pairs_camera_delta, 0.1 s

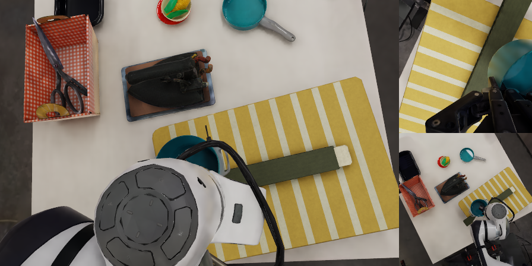R 11 105 544, 13 15 98, -57 -80 20, 4. Camera 784, -18 -16 -97

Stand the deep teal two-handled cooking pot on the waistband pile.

position x=+41 y=+7 z=+0 rotation rx=+1.0 ry=+1.5 rz=+0.1 grip=-4
